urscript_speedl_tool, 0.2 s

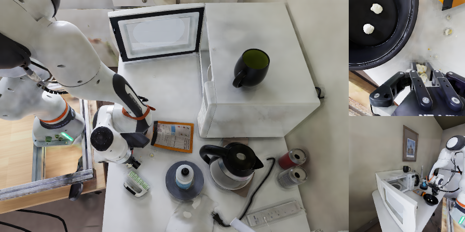R -186 945 272, 7 99 10, 79 0 -62, 25. Camera 960, 0 89 46, 100 0 0

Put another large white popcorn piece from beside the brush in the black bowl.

speedl(in_tool([-0.006, 0.003, -0.128, 0.00, -0.01, 0.00]), a=5)
rq_move(181)
